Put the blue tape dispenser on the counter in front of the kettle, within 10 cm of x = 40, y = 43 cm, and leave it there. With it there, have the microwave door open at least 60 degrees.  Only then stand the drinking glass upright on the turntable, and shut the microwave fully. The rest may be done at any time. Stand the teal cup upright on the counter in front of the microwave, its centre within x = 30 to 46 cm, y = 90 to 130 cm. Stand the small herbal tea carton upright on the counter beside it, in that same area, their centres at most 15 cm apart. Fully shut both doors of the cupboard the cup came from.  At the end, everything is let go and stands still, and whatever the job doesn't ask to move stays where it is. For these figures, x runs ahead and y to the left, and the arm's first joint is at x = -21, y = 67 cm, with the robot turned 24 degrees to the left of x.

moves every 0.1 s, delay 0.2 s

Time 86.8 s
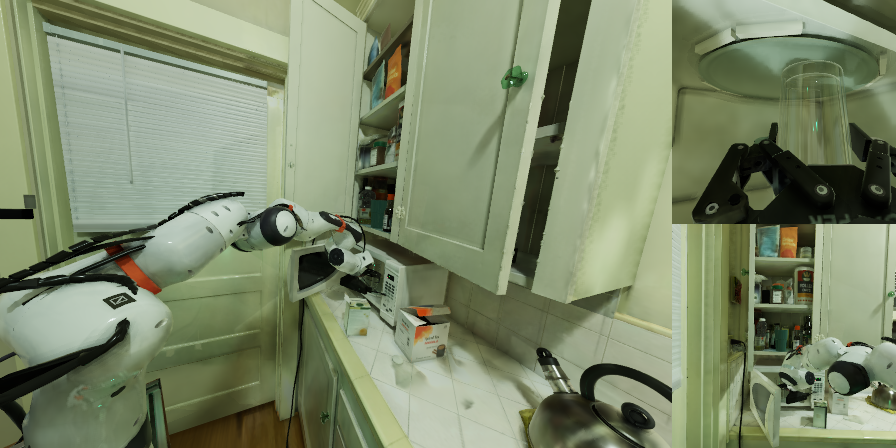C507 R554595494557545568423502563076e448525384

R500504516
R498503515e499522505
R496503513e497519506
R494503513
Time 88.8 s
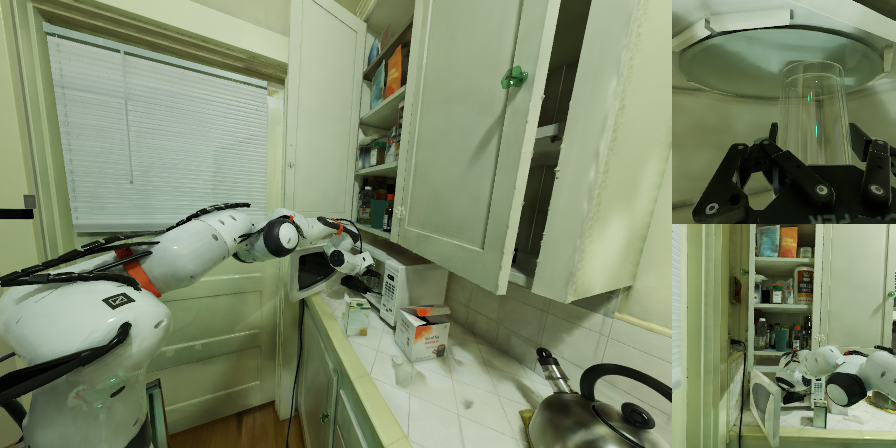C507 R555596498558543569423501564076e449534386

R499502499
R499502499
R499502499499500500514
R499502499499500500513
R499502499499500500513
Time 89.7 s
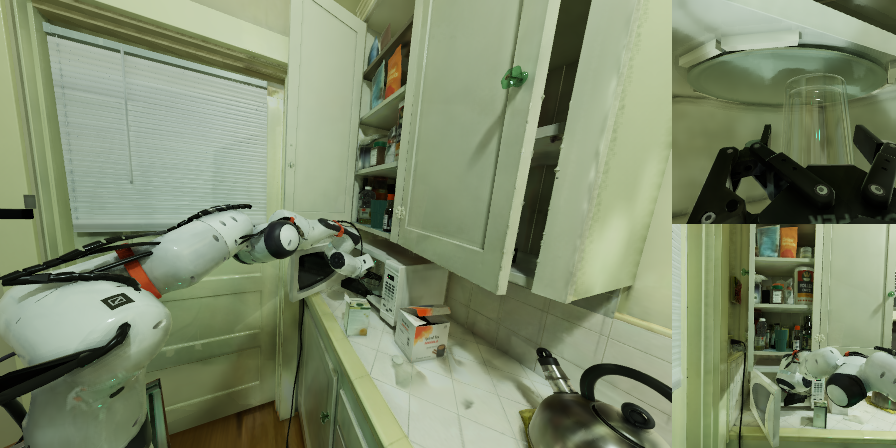C507 R555599497558545568424501565089e450534386

R498491504
R498493502
R499496501
hold
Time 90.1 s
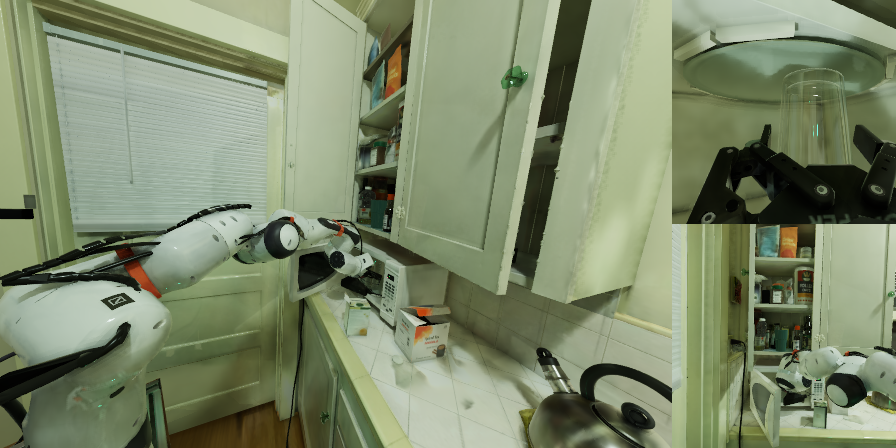C507 R555598498558544569423501564089e449534386

R493498490499499500500
R486497481
R476494473498496502500
R469490467497495503500
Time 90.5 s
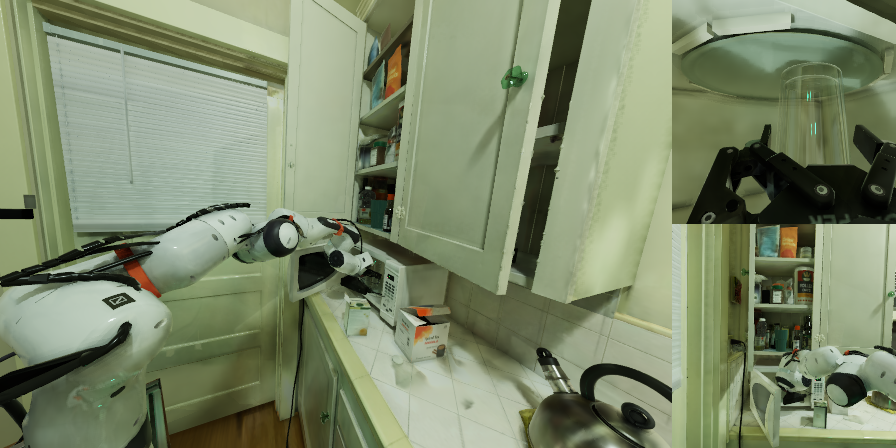C507 R554597497559543568424501564089e448532386

R460485468496492505500e469427485
R454481471495489506500e474428479
R451481476494488506500
R458488482496490506500
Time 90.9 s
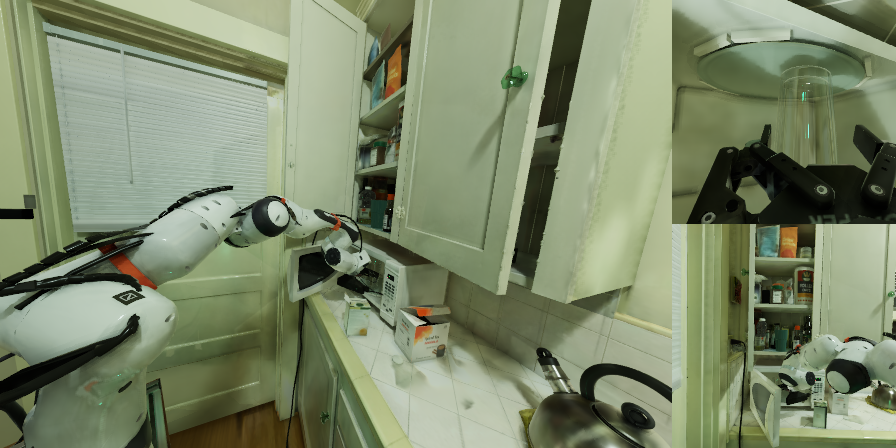C507 R548593492556546569421503562089e442519385

R461491486497491507500
R465494489497491507500
R469495491497491507500
R473495493498492506500
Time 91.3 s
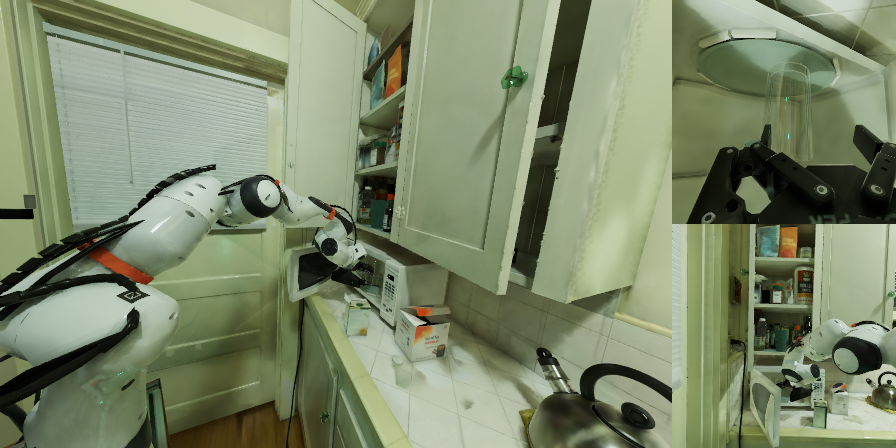C507 R539588487550551570417505555089e437506380

R478495494499494506500
R481496494499495505500
R483497495499495505500
R484498496499495505500
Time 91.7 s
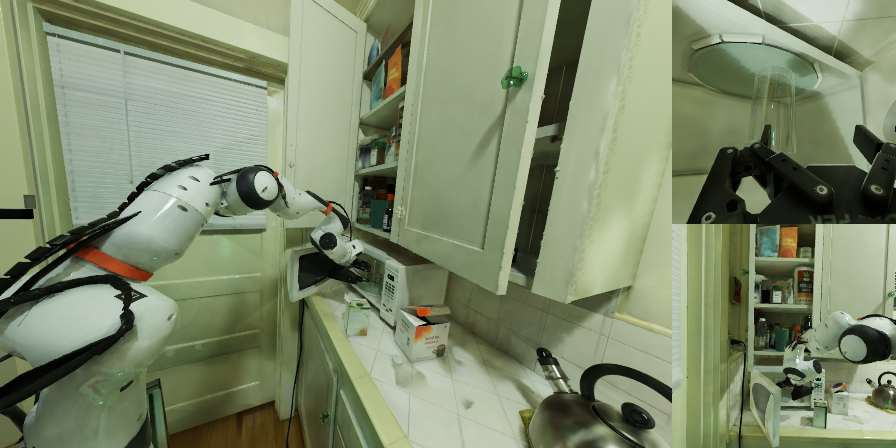C507 R533586486544555571414504550089e436500377

R485498496499496505500
R486498496499496504500
R489499497500497504500
R491500497500498504500
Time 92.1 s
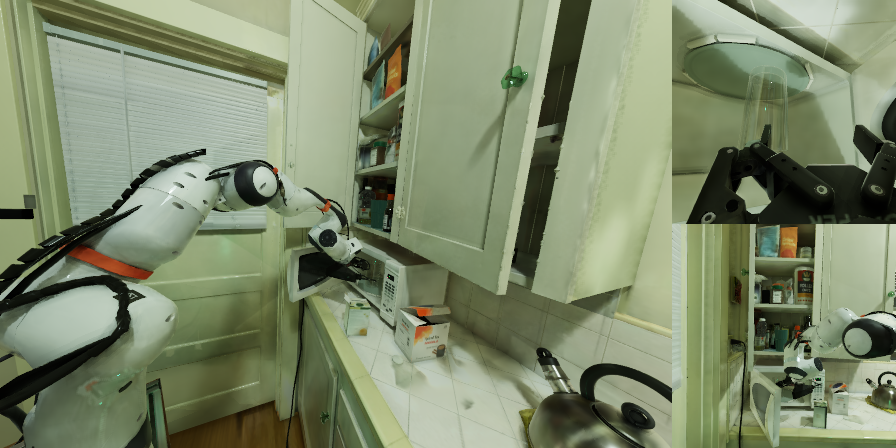C507 R530584485541556572412504547089e436497375

R493501498500498504500
R495502498500498503500
R495502499501499503500
R495502499501499503500
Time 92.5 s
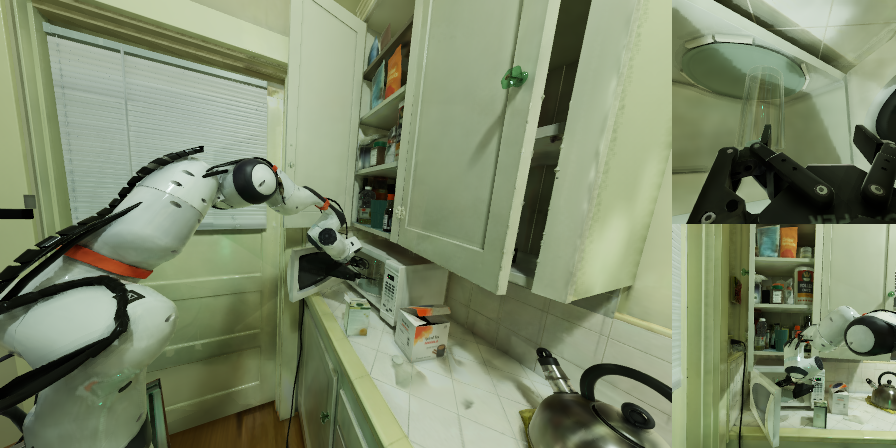C507 R528583485540557572411504546089e436496373

R496502500501499503500
R497501500
hold
hold
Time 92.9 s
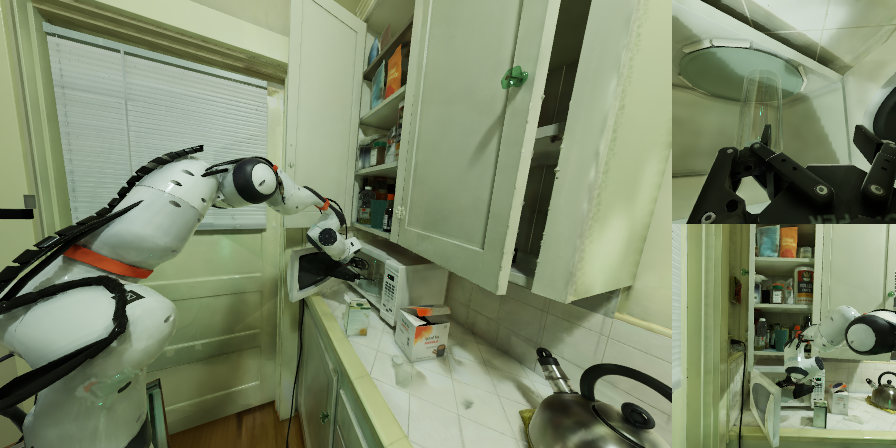C507 R527584485538558572411502546089e436495373

hold
hold
hold
hold
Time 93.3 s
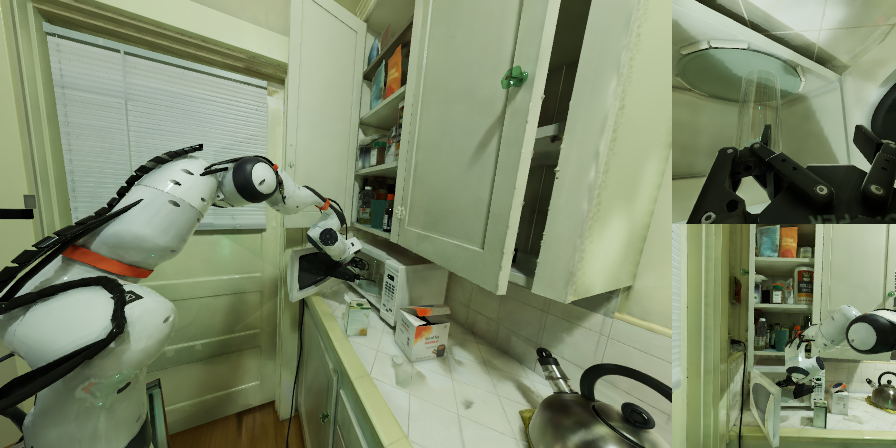C507 R527584484537558573411501545089e437495372

R498495487497495500460
R495489473493491501460
R494488472494491502460
R491483464494490503460
R487482459493489504460
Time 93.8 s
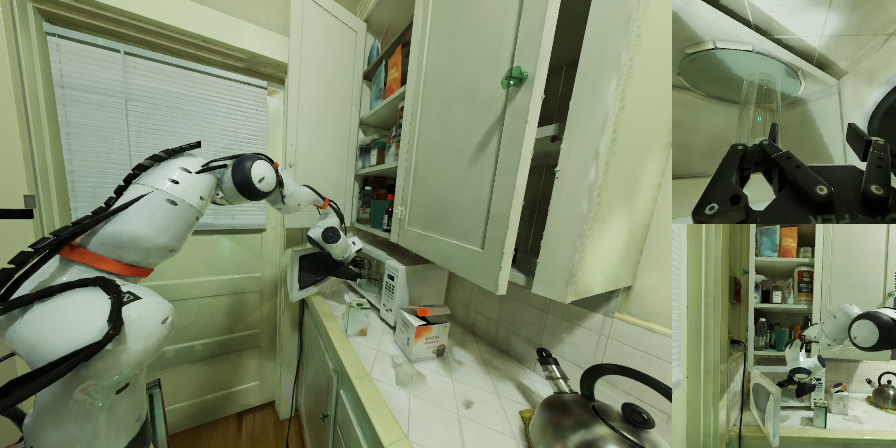C507 R527583482534561572409503541072e437492370

R486482453491487504460
R484481450490487504460
R485480447490488504462
R485480447490488504472
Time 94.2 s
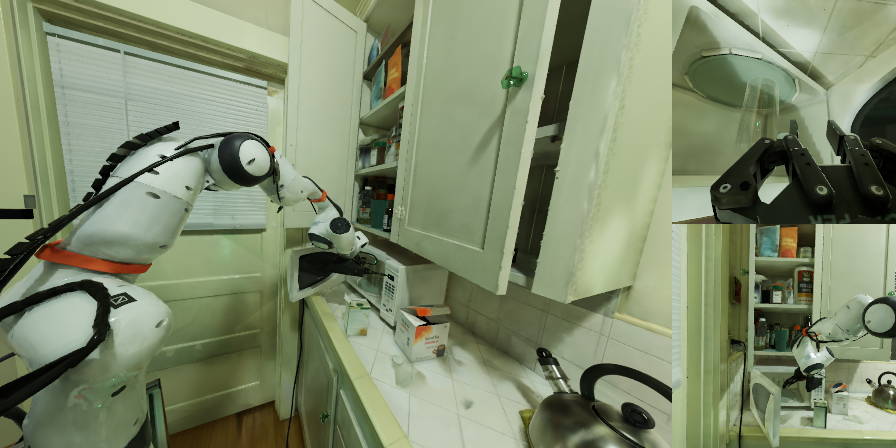C507 R525579472524567570404504529034e437484361

R488485461494492504482
R486486462493497505491
R483487462491502505500
R483488462490504505500
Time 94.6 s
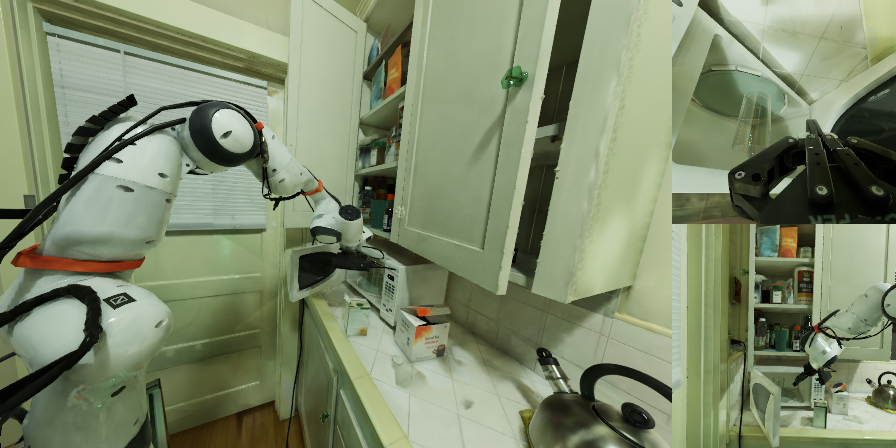C507 R521574458513574566401502517000e434476350

R480490470491511506500
R479493477493517507500
R480496484493522507500
R483498488494525505500
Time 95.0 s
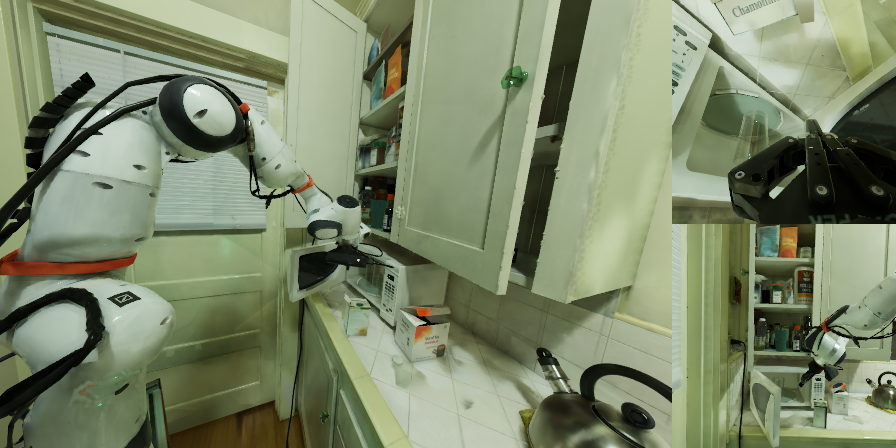C507 R516572448510582556402498521000e431472342

R485498490494527504500
R487498491495528504500
R487497492496528504500
R488496493496527504500
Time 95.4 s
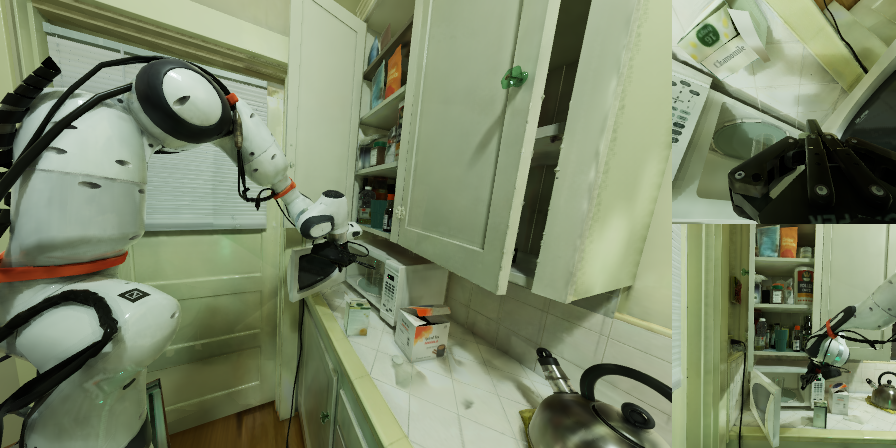C507 R508574444515588544410494543000e428469336

R488496493496527504500
R487496493495527506500
R487496493495527506500
R487496493494527507500
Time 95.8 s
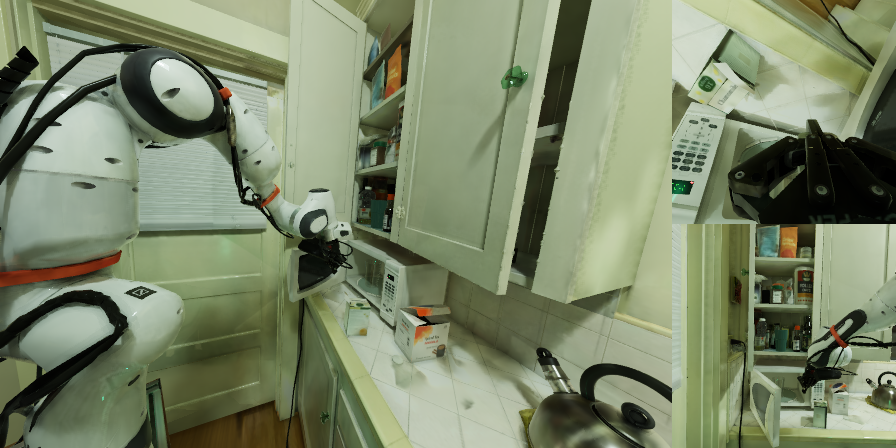C507 R502575440521592532425494565000e426468333

R487495494494526506500
R487495496493526506500
R479496499494526503500
R470498502495527501500
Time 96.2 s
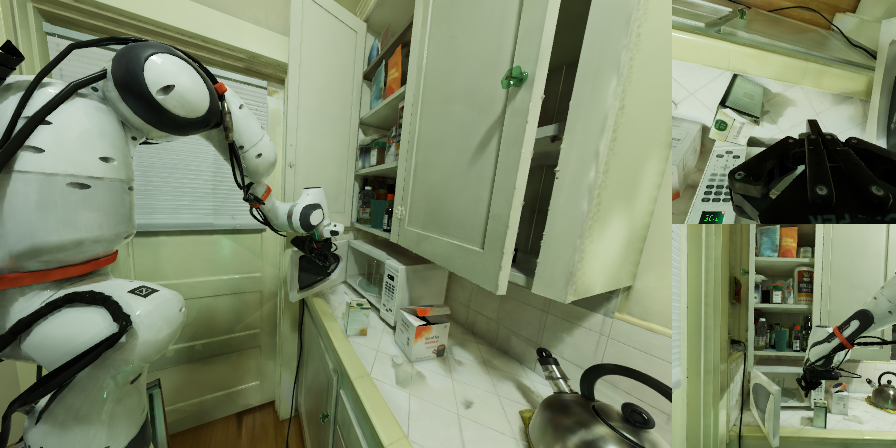C507 R496577436521596519444495583000e425467331

R476497505497520499500
R471498507500515496500
R469500507502511492500
R461502505503511490500
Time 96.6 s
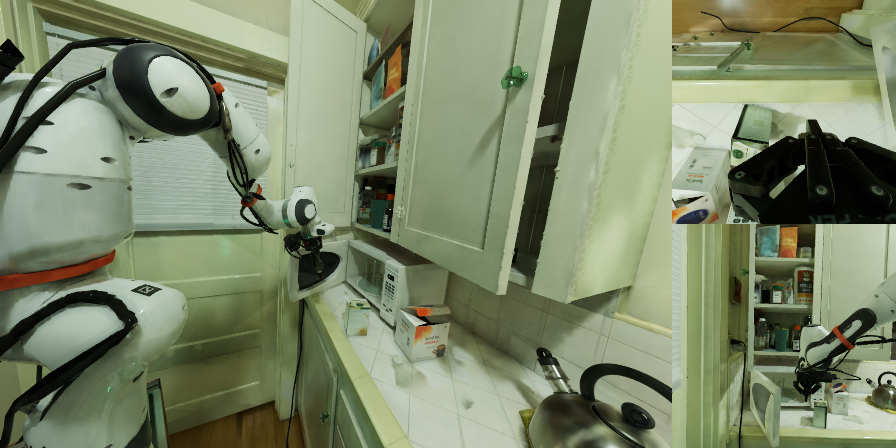C507 R488578434523597508465500594000e424467330

R467501505503508493500
R465501506504506492500
R465501506505505490500
R460503507505504487500
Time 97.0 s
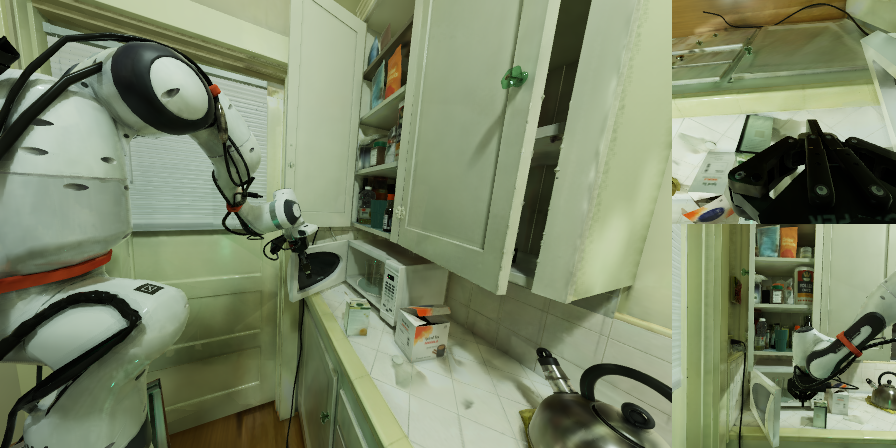C507 R477580435533594506473503596000e422467329

R466502506504503491500
R465503506504503490500
R465502507505504489500
R460503508505504487500
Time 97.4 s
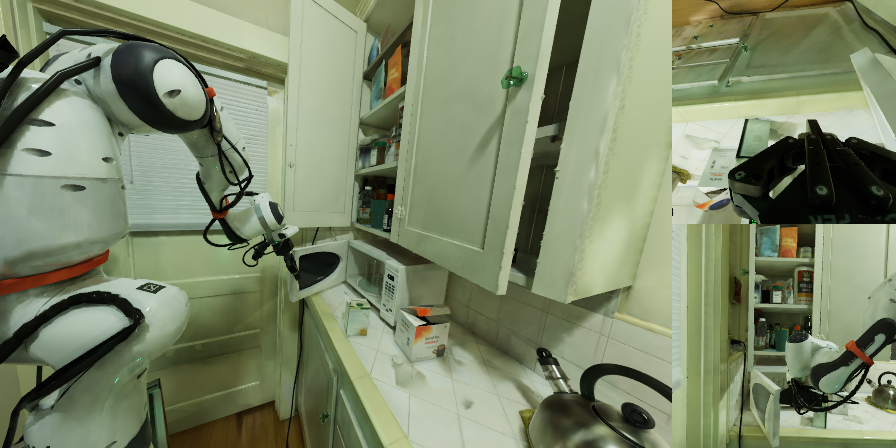C507 R466582436544589508476503597000e420466328

R467502507504504490500
R465503510504503490500
R465505514504503489500
R460507517504503487500
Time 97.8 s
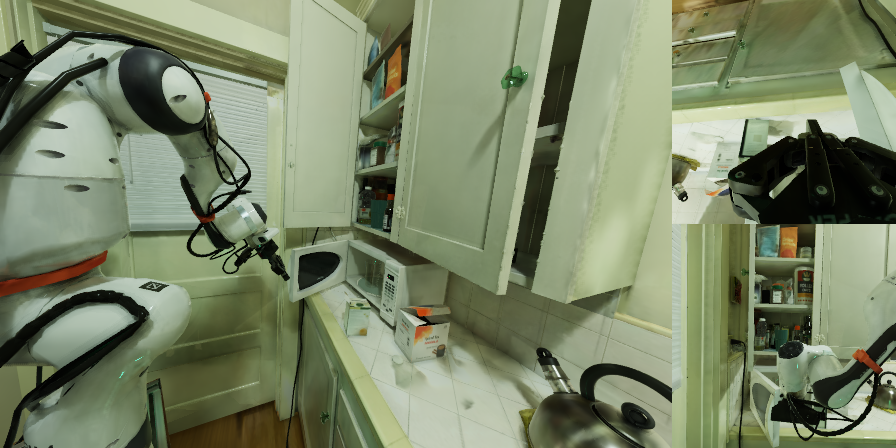C507 R456583436554584510478503598000e418466328

R467508516503503490500
R469507527503502490500
R472505538503501490500
R471504546503500489500
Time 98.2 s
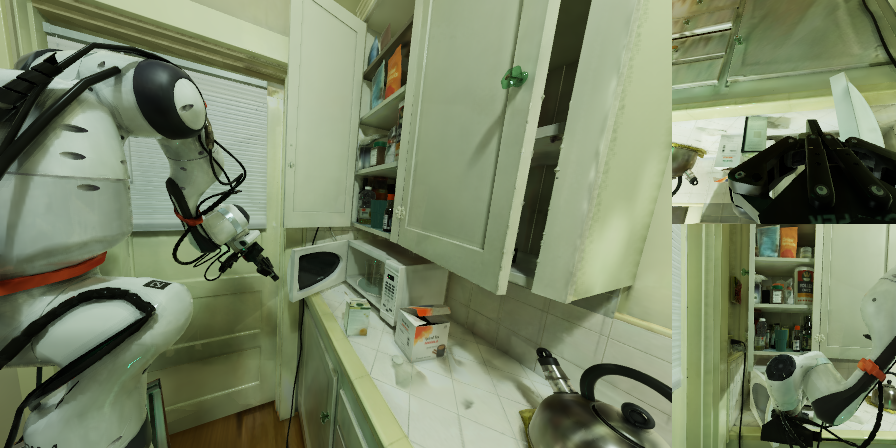C507 R444584437565575512480502598000e414467332

R476506540502500492500
R480507545502500492500
R485506551501499493500
R486504558501499492500
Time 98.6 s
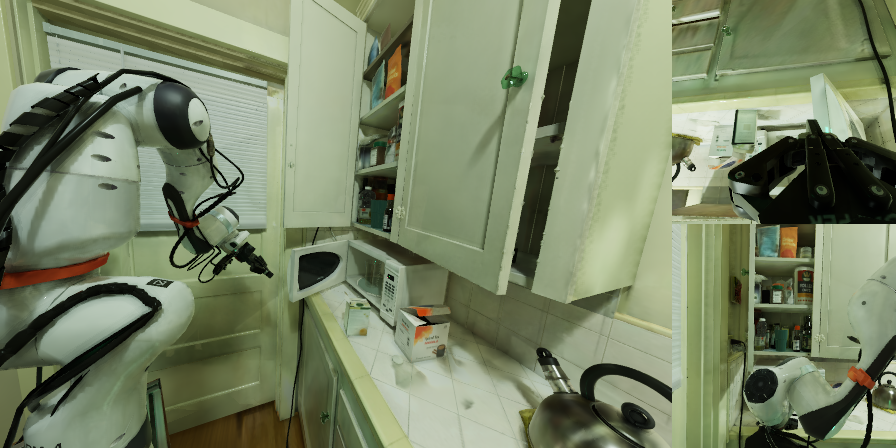C507 R437584444572568515479501598000e410469340

R494504562501500493500
R501506560501502494500e491529552
R506507556500503496500e494529548
R507508545500503497500
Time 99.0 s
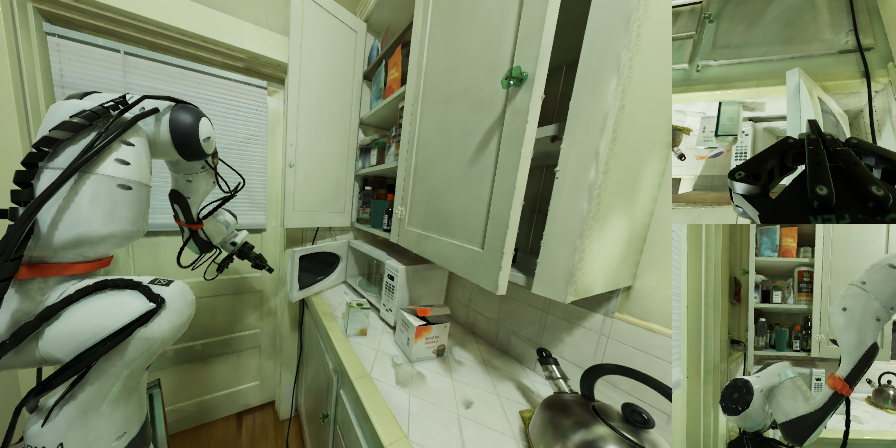C507 R435584457576563517478501597000e407473349

R509508538
R509507531499502500500
R509506528
R508505525498502500500
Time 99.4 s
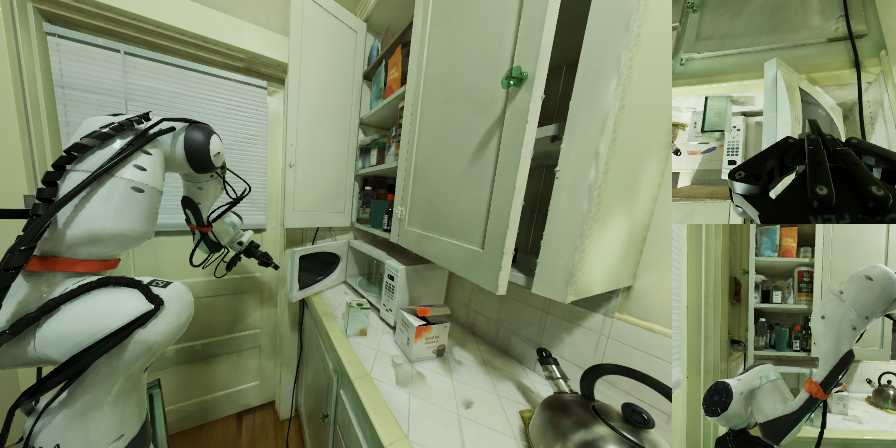C507 R439584466579560516480500598000e407478358

R506506522497502500500
R505506520497502501500
R504507519497501501500
R504507518497501501500
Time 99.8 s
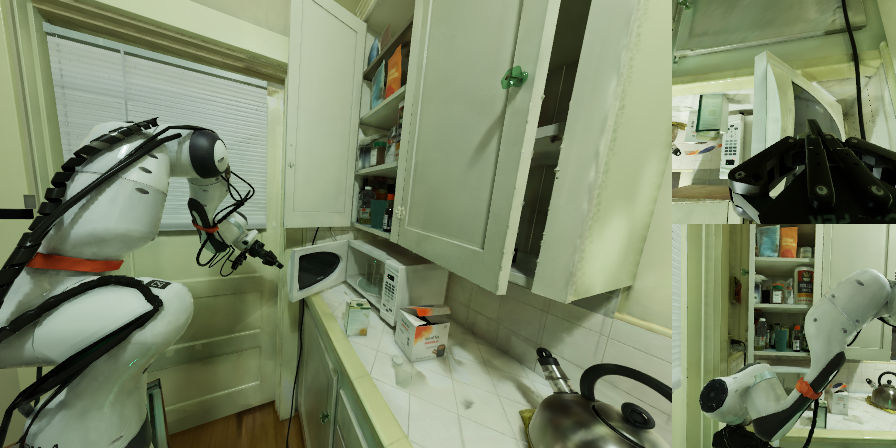C507 R442584471579559515482499598000e407480361

R504507518497501501500
R502507516497501501500
R500507513497501502500
R498507511497501502500
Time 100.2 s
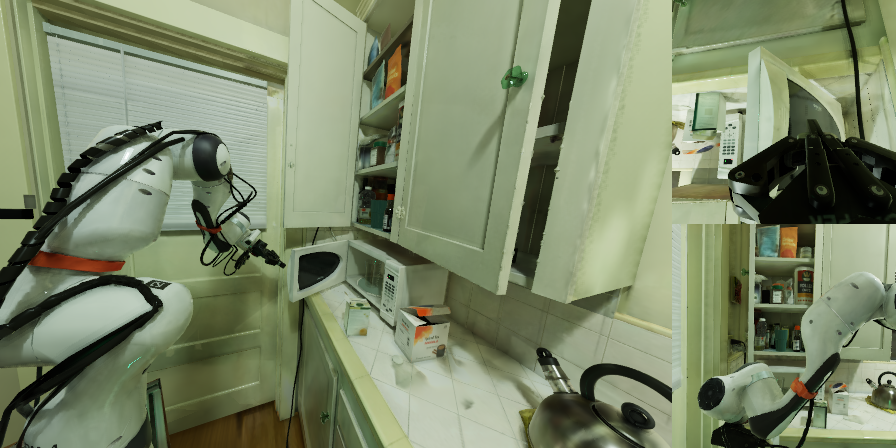C507 R444584473580559514483499599000e408482363

R498507510497501502500
R497507509497501502500
R497508508497501502500
R497507508
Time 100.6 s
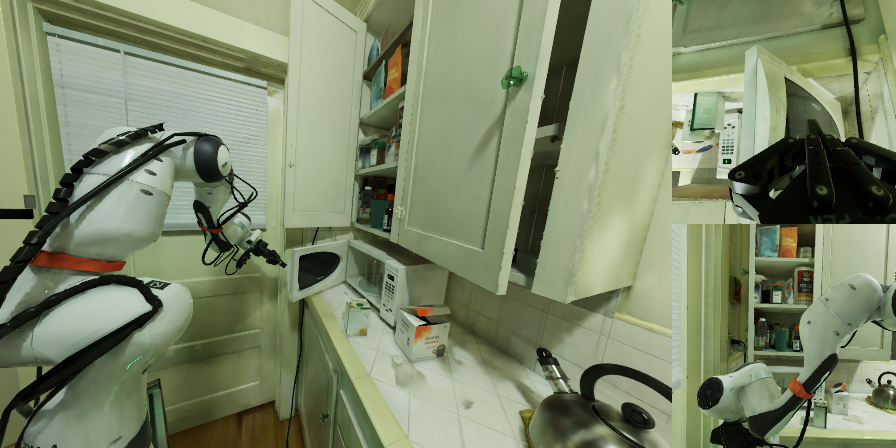C507 R444584474580558514484499599000e408482364

R498505506
R499502504
hold
R499498499
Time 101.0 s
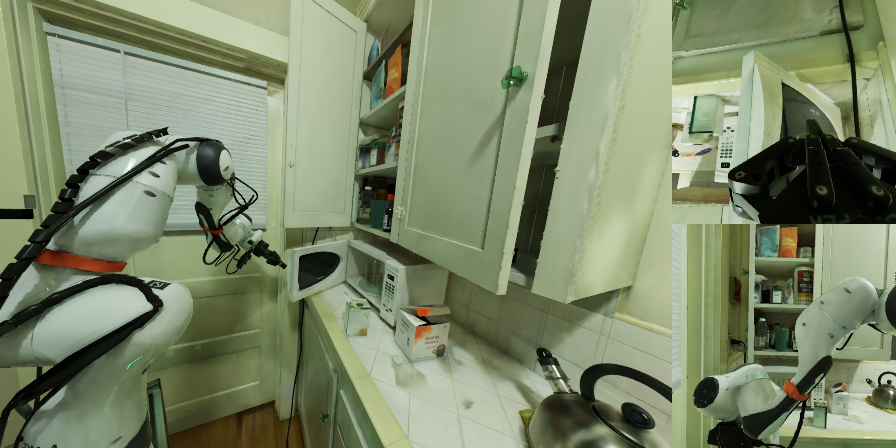C507 R444586476579560512484501599000e407484366

R499498498
R499498498
R500498498
R500499498
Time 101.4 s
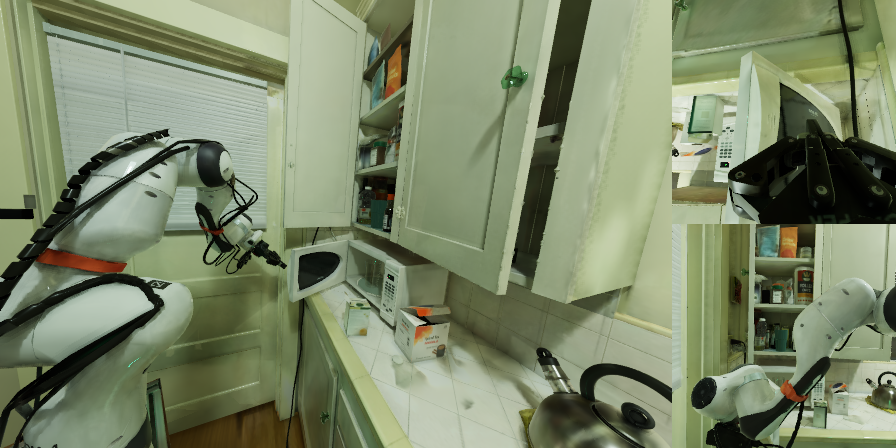C507 R444586477579560512485501599000e407485367

R501499498
R500499498
R500499498
R500499498
R500499498
R500499498
R500499498
R500500498
R500500497
R500501498
hold
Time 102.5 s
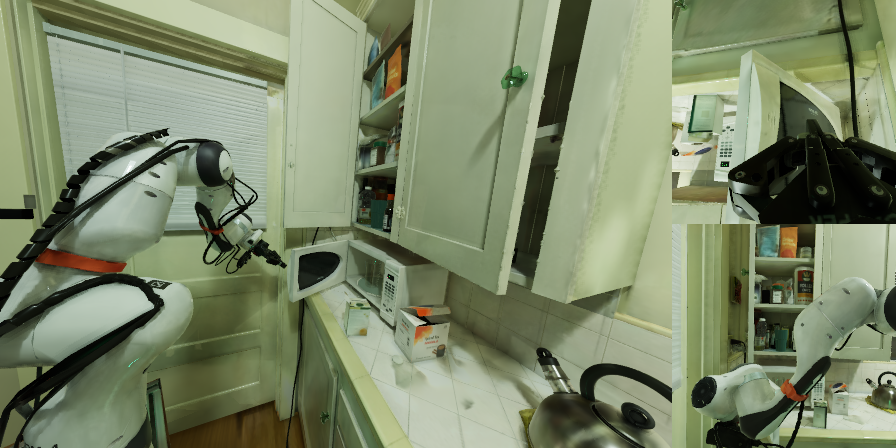C507 R444586477579560512485501599000e407485366

hold
hold
hold
hold
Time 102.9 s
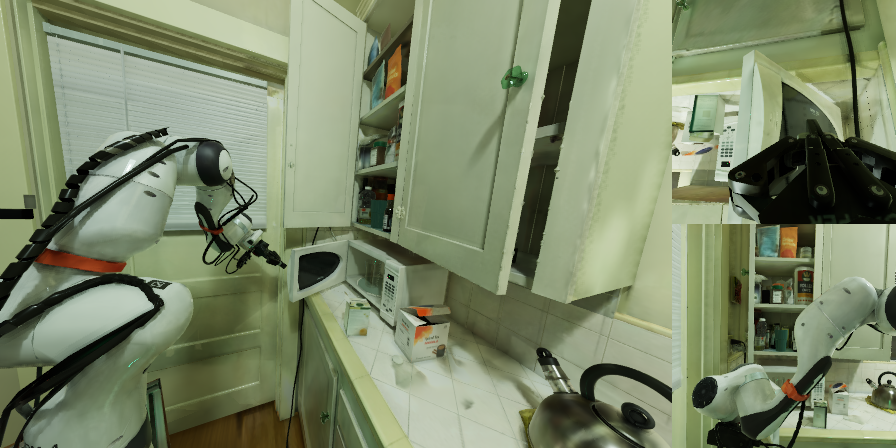C507 R444586476579560511485502599000e407484366

R511500491
R522500480500501500500
R522500481
R527499477501501500500
R530499476
R528500478503500500500
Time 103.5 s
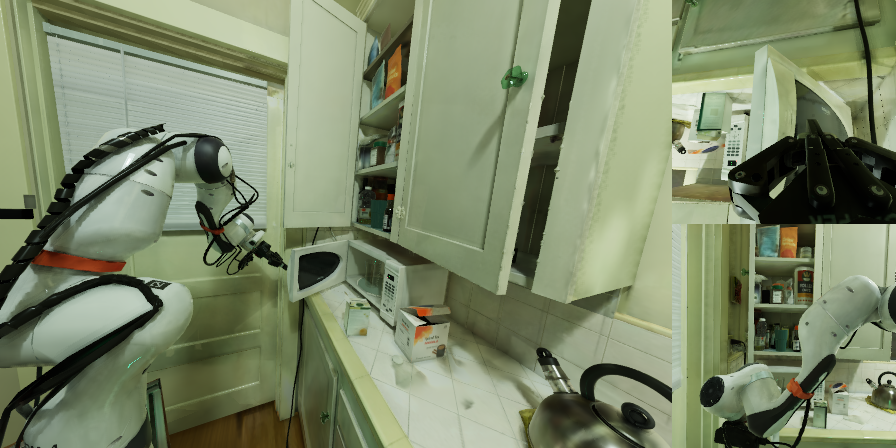C507 R448586471580560508487503599000e408482364

R531500476503498501500
R534500473502497501500
R537499471502496500500
R529499477502497500500
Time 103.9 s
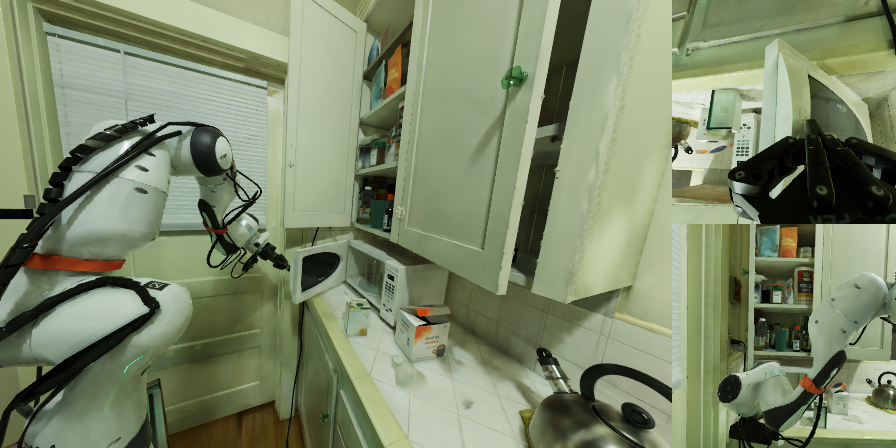C507 R457586464580560507488503599000e411479359

R530499478502496500500
R531499479502496501500
R536499478503495501500
R531499482502496501500
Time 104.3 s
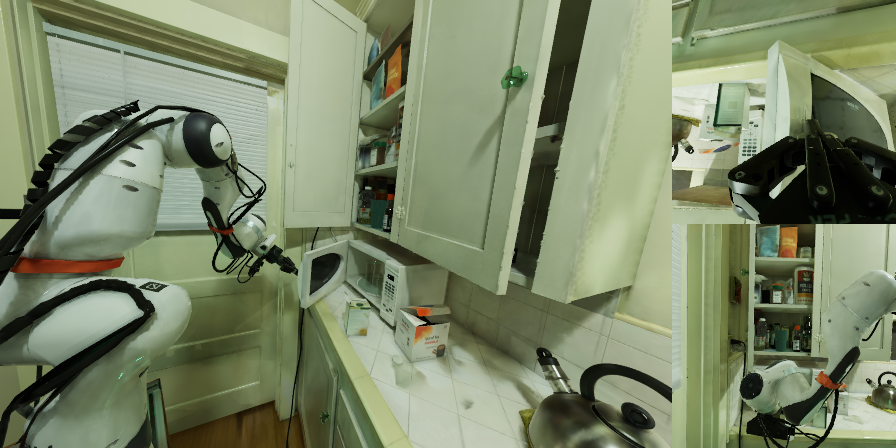C507 R467586455580560509487504599000e414475353

R534499483502496501500
R536499484502495500500
R540499484502495500500
R534499487502496500500
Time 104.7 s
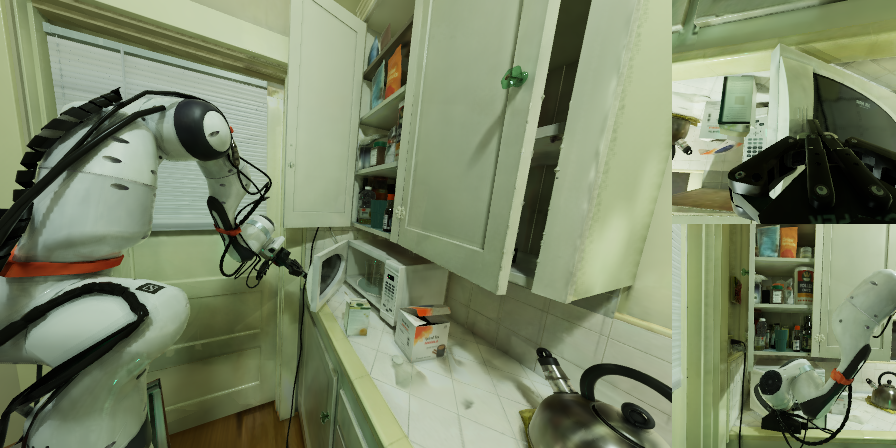C507 R477586449579560511484503599000e417473348

R536499489502496500500
R538499491502495500500
R542499491502495500500
R536499493502496501500
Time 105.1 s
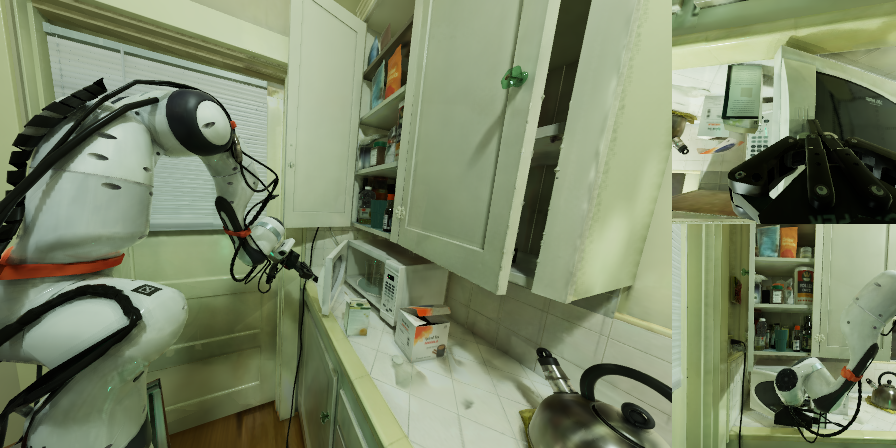C507 R488586444579560513482503598000e420471345

R538499495502496501500
R540499497501496500500
R545499498501495500500
R538499500501495500500
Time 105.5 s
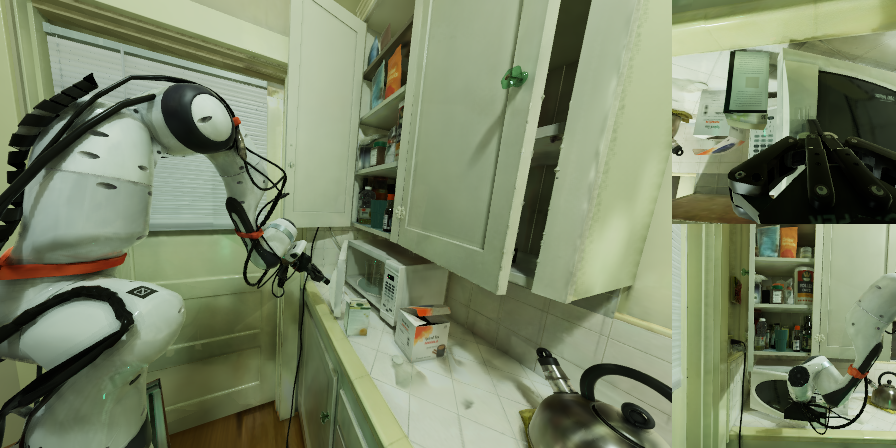C507 R498586440578560515480502598000e423471344

R542499505501495499500
R545500509500495499500
R550501511500495499500
R544503512499495499500
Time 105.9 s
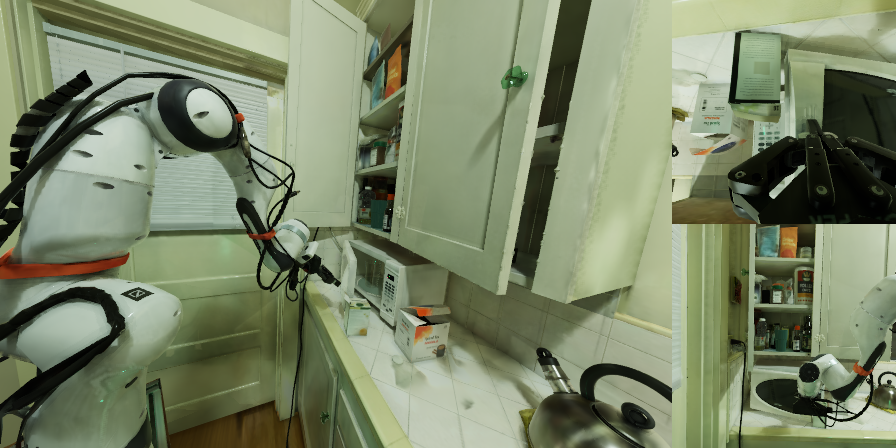C507 R508585437577561517478501597000e426471343

R547504514499494499500
R549505516499494499500
R550505517498494498500
R550505517498494498500
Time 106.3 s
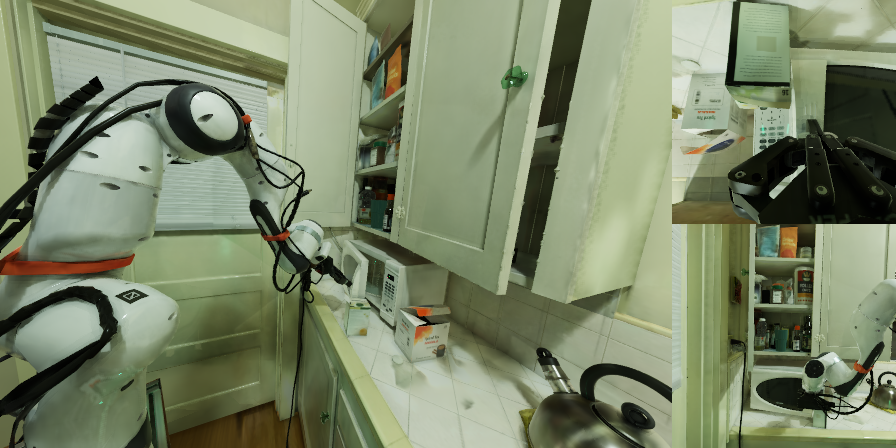C507 R521584436577561520476499597000e430473345

R545505518498494498500
R535505517498494499500
R530505516498494499500
R527505515498495499500
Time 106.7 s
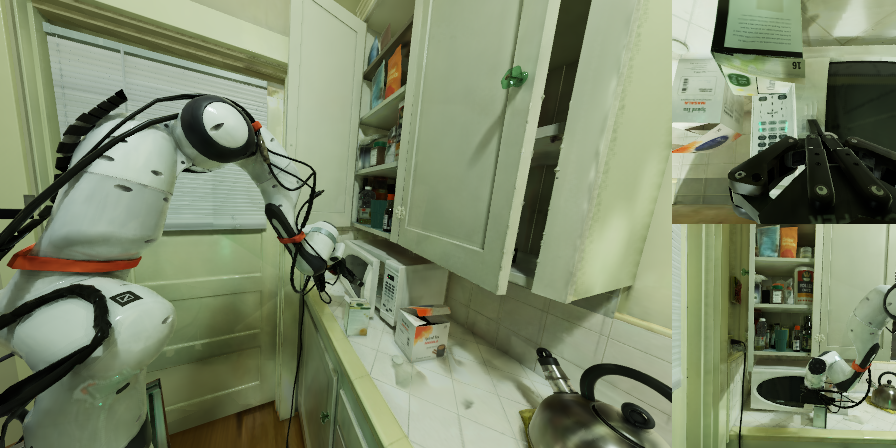C507 R533584437577561521474499597000e434476349

R527503514498495498500
R528503514498496497500
R527502514498496497500
R524502513498497497500
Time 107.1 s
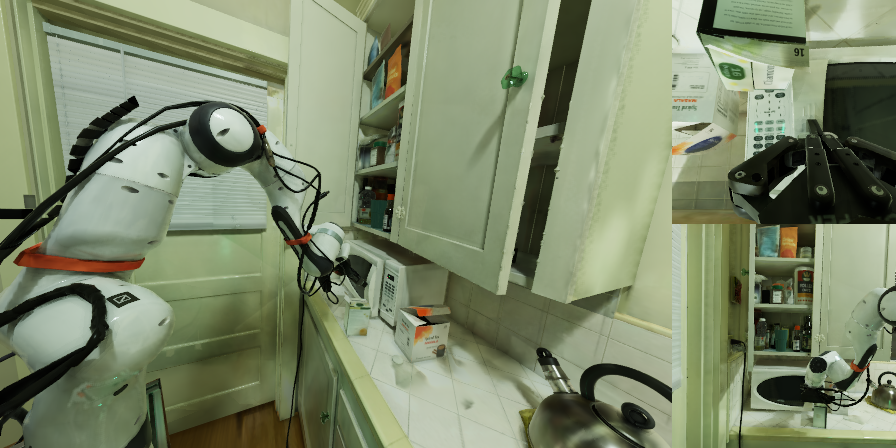C507 R536585439575562523472499596000e436478352

R522502514499497498500
R521502514499497498500
R520503514499497499500
R519505513498496499500
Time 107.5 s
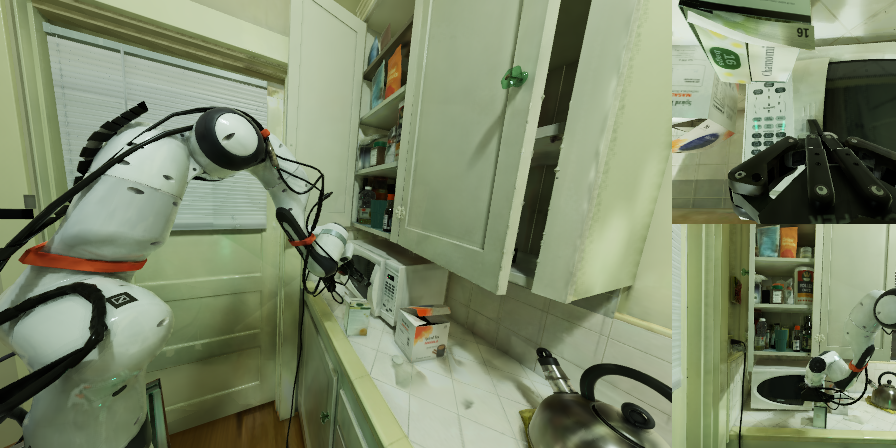C507 R540585440576560523472500596000e437479353

R515506512498497500500
R512506510498497500500
R509506510499497500500
R508505509499497500500
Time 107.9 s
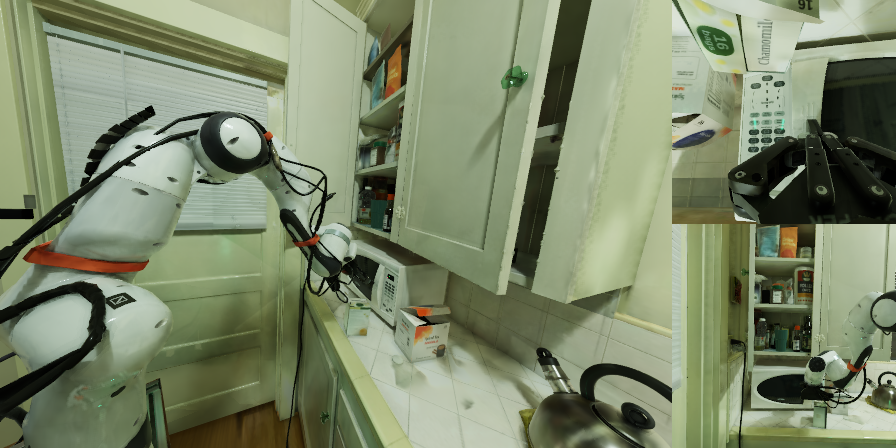C507 R543584441577560523471500596000e438480355

R507505508499497500500
R507505508499497500500
R507504506
R505503505
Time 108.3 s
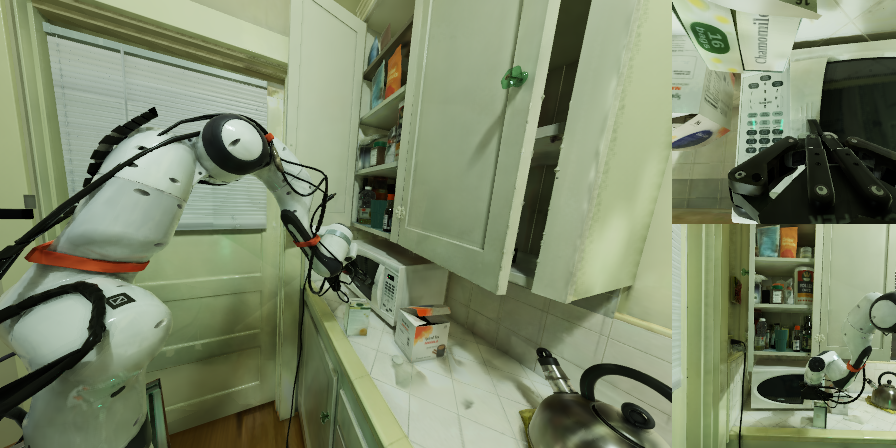C507 R544585442576560523471500596000e439481355

R504501503
R505499502
R505499501
R505498501
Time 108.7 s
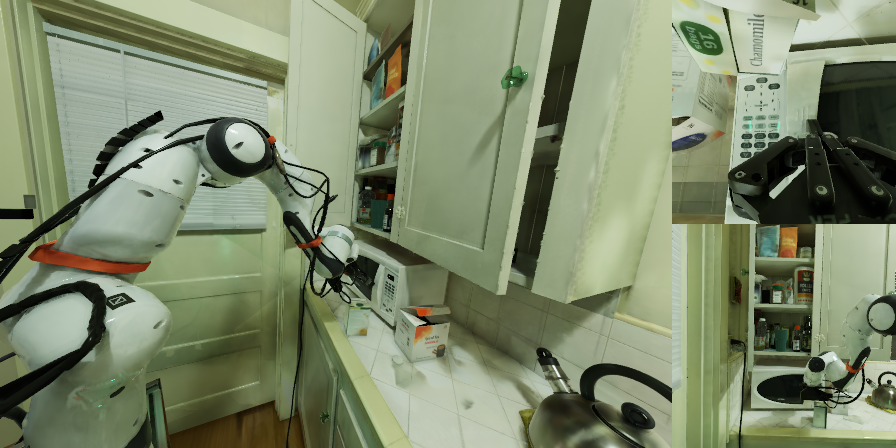C507 R544586443575561525469500595000e440482356

R505498501
R493491498
R480484495
R477482494
R464466495500499498536
R454453493500498498536
R455439498500496498534
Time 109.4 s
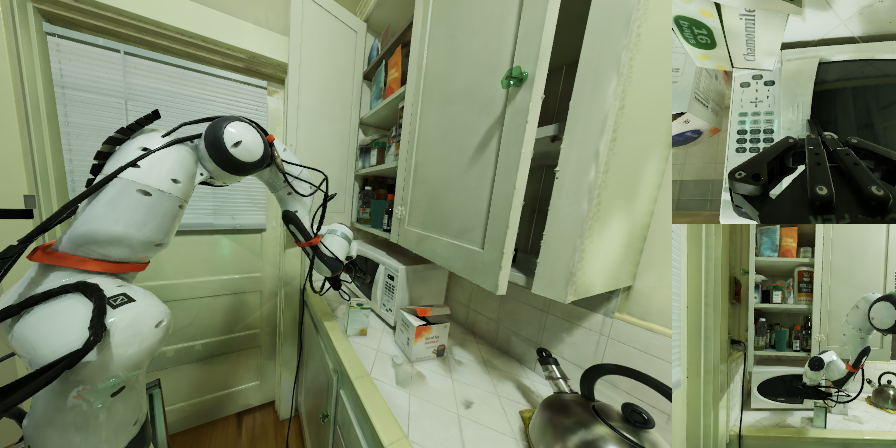C507 R542584445575560526467500594002e438481355

R460431503500494498524
R467428507500493497515
R472429509500492497506
R474432511500492497500
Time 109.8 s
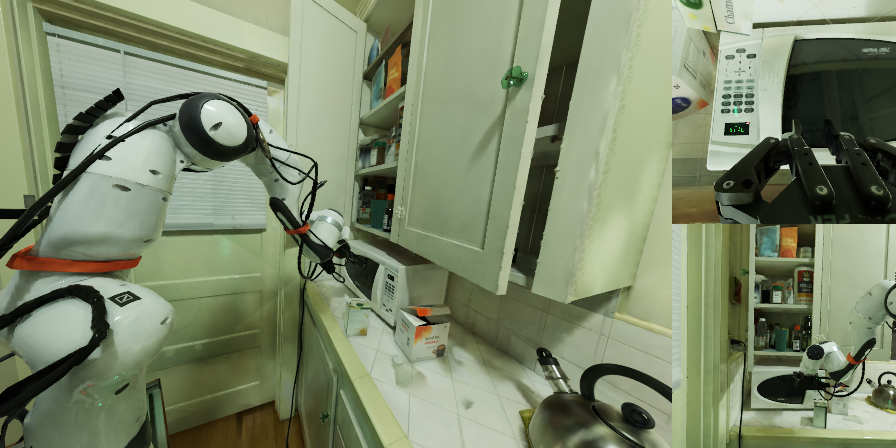C507 R534567450575558532461500592033e433475347

R475434514500491498500
R476433518501491498500
R477433521501490498500
R478433523501489498500
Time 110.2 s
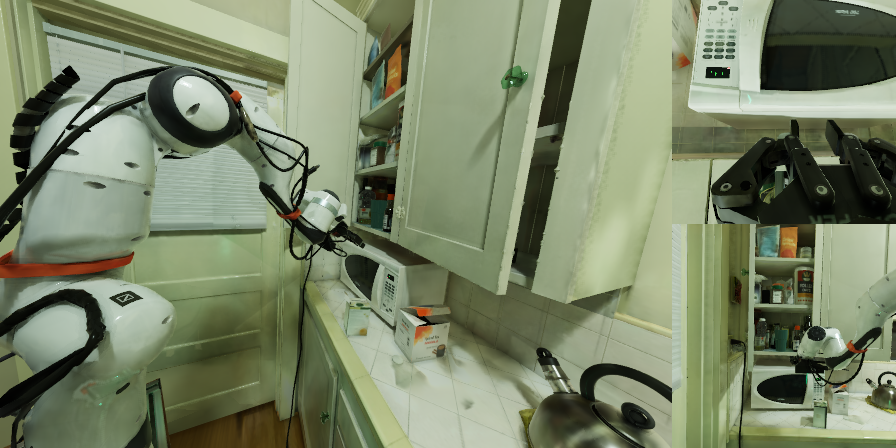C507 R529545456574555540452500588037e430470339

R478434524501489498500
R479435524501489497500
R479435525501489497500
R480436526501489498500
